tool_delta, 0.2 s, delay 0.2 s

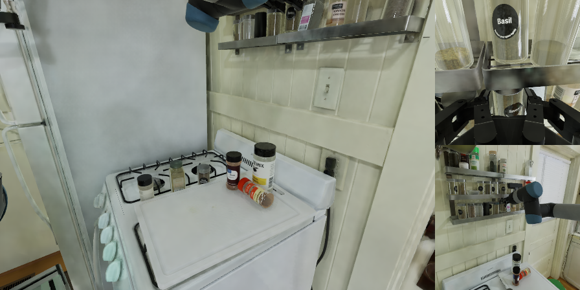R 204 -145 695, 82 31 47, 50 1 -87, 41. Camera 453, 0 36 93, 100 0 0

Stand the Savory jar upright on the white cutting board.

R496501485500500500460
